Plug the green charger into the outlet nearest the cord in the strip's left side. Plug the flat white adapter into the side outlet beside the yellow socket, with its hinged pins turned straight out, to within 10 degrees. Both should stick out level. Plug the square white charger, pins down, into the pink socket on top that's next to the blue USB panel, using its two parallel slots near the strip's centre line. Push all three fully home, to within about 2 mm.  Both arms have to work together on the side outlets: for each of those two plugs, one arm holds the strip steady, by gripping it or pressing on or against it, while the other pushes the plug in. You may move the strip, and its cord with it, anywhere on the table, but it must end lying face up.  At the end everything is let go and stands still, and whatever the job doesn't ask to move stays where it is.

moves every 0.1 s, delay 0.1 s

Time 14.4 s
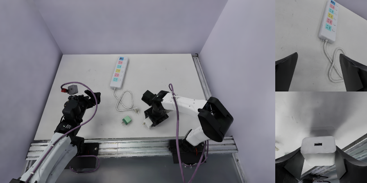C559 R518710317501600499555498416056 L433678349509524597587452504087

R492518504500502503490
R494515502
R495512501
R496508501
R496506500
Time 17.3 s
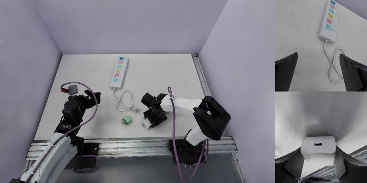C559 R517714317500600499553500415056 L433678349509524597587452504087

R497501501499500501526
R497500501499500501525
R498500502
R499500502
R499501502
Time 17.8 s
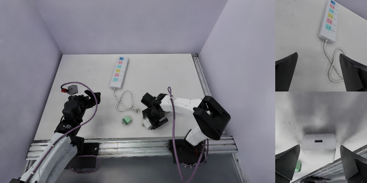C559 R517714317499600498553499415081 L433678349509524597587452504087

R499500502
R499501502
R499501502
R499500502
R499500502
R500501502 L512495503495505503494
R500501502 L524491507489510506494
R499486502 L536486510485515508495
R499472503 L540486511483516510500
R500456503 L541493506482517512500
R502446502 L541496502482518513500
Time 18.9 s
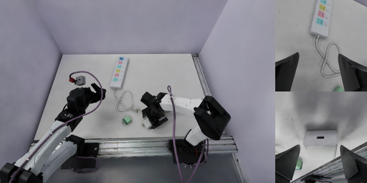C559 R515707319497600500553501415081 L447672354522541588591459496081

R515454509502494504500 L541499500483518514500
R527468516503489508500 L541502498482518515500
R538482524507484510500 L542505495483519515500
R540489528510481511500 L542505494483519515500
R537494525514477510500 L542508491483519515500
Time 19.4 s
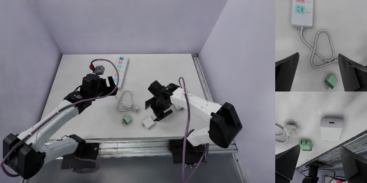C559 R523695327487599506557512419081 L463671356532559574594469483081

R534493528518475510500 L541509489483519516500
R534493529522475508500 L542511486484519516500
R536492529525475507500 L541513483484520517500
R537493528527476504500 L539515480484520517500
R538493527528476501500 L538516478484520518500
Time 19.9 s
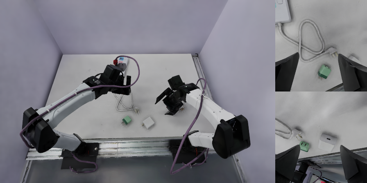C559 R538693336475594522569533436081 L483673354536576553592480466081

R538493526528477497500 L537518474485520518500
R539493525529478495500 L535520471485520518500
R540493523529479492500 L533522467485520519500
R542492522529480490500 L530523466486520519500
R542491521529481487500 L528524463486520519500
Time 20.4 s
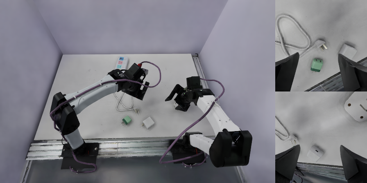C559 R554692343473586543580545460081 L501679347531589533584490447081

R542491520529482485500 L525525459486520520500
R542491517527483483500 L522526457486520520500
R543490516527484481500 L519527455486520521500
R544488515526485479500 L513527454487519521500
R544488514525486477500 L508526454488518520500
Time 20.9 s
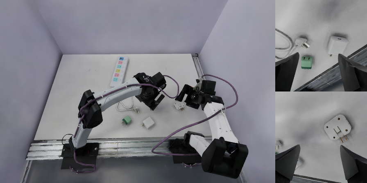C559 R570690346480577561591537482081 L516689334519597514570497429081

R543487512523487476500 L501522458489516519500
R541487510522487475500 L497518464490514517500
R536487509519489477500 L495514469492512515500
R531488508517490479500 L493514470492511514500
R528487508515491480500 L490509477494508512500
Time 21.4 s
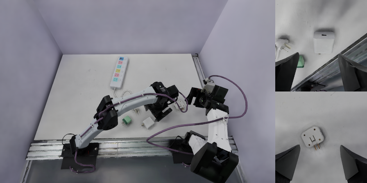C559 R584688347491567574598517496081 L521696322506600504558500419081

R527488506513492481500 L489505483495506509500
R520489506511494485500 L488501491496503507500
R512491507508495489500 L488499495497502506500
R506493507507495493500 L490499496497502505500
R505494507506496495500 L490500496497502505500
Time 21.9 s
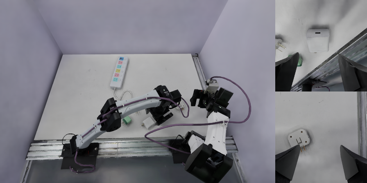C559 R590686347497562578600504501081 L521697319503600502555500416081

R504495506505497496500 L490501496497501505500
R504495506505498497500 L490502496497501505500
R505495506505498497500 L490502496497501505500
R505495506505498497500 L490502496497501505500
R504495506505498497500 L490502496497501505500
R504495505504498497500 L490502496497501505500
R504495505504499497500 L490502496497501505500
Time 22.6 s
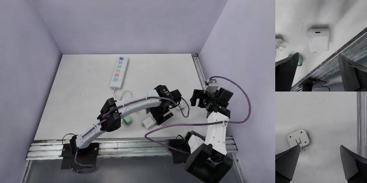C559 R590686347496562579600503503081 L521697319502600502555500416081

R505495505504499497500 L492502496498501504500
R505495505504499497500 L494502497498501503500
R505495505504499497500 L497500498
R504495505504499497500 L498500499
R504495505504499497500
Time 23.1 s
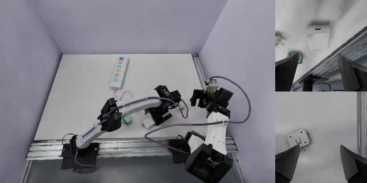C559 R590686347496562579600503503081 L519698318499600500554500416081

R504496505504499498500
R504496504504499498500
R504496504504499498500
R503497504503499498500
R503497504503499498500
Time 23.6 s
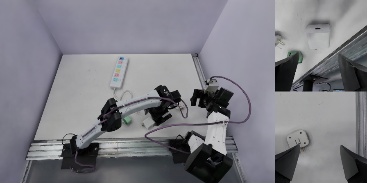C559 R590685348496561579600502503081 L519697318499600500554500416081

R503497504503498498500
R503497504503499498500
R503497504503499498500
R503497504503499498500
R503497504503499498500 L498512500500498500500
R503497504503499498500 L497524499500496500500
R503497504503499498500 L495532498500495500500
R503497504503499498500 L498529499501494498500
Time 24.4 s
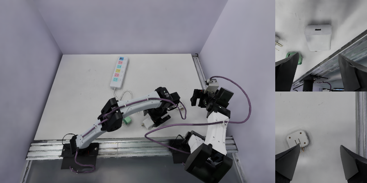C559 R590685348496561579600502503081 L515705316492600497554501416081

R502498503503499499500 L506517502503494494500
R502499502 L510509503504495492500
L511505504504496492500
L508505503504497493500
L507499503503497493500
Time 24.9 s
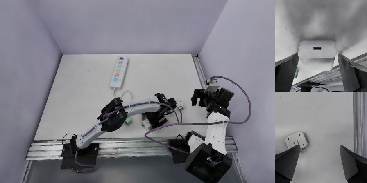C559 R591685349496559581600501504081 L516715316494600497556501417081

L506495502503497494500
L504494502503497495500
L504494502503497496500
L504494502503497496500
L504494502503497496500
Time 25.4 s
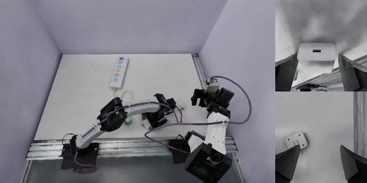C559 R591685349496558581600501504081 L516715316495600497556501417081

L504494502503497496500
L504494503503497496500
L504494503502497496500
L504494503502497496500
L504494502503497496500
L504494502503497496500
L504494502503497496500
L504494502503497496500
L504494502503497496500
L504494502502497496500
L504494502502498497500
L504494502502498497500
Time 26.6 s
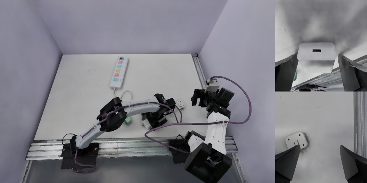C559 R591685349496558581600501504081 L516715316495600497557501418081

L504494502502498497500
L504494503502498497500
L504494503502498497500
L504494502502498497500
L504494502502498497500
L504494502502498497500
L504494502502498497500
L505494503502498497500
L505494504502497497500
L505494504502498497500
L505494504501498497500
L504494504501499497500
L504494504501499497500
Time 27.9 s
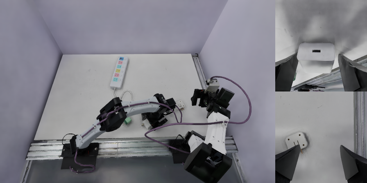C559 R591685349496558581600501504081 L516715316496600498558501419081

L504494504502499497500
L504494504502499497500
L504494504502499497500
L504494503501499497500
L504494503
L502494503
L501494503
L501494503
